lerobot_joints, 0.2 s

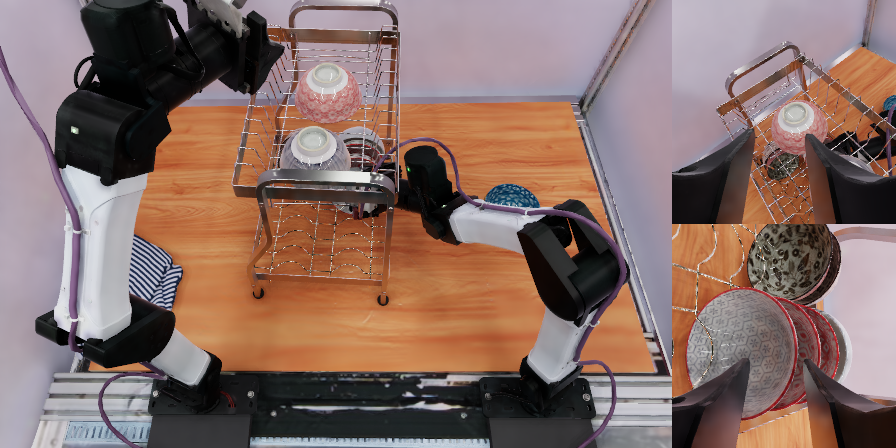R joints 33 103 56 24 -23 -66, 405 7 139, 49 79 -36, 64 -4 77, 41. L joints -23 87 136 -55 12 14, 325 139 554, 81 -57 -12, -59 -78 -21, 42. Camera -189 30 962, 51 3 -86, 1 -100 -3
{"right_j1.pos": 33.4, "right_j2.pos": 102.9, "right_j3.pos": 56.3, "right_j4.pos": 24.0, "right_j5.pos": -23.4, "right_j6.pos": -65.6, "right_grip.pos": 47, "left_j1.pos": -23.4, "left_j2.pos": 87.4, "left_j3.pos": 136.5, "left_j4.pos": -55.5, "left_j5.pos": 12.0, "left_j6.pos": 14.0, "left_grip.pos": 49}

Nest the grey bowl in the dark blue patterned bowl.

{"right_j1.pos": 34.7, "right_j2.pos": 104.6, "right_j3.pos": 57.5, "right_j4.pos": 27.9, "right_j5.pos": -21.7, "right_j6.pos": -66.4, "right_grip.pos": 48, "left_j1.pos": -23.4, "left_j2.pos": 87.4, "left_j3.pos": 136.5, "left_j4.pos": -55.5, "left_j5.pos": 12.0, "left_j6.pos": 14.0, "left_grip.pos": 48}
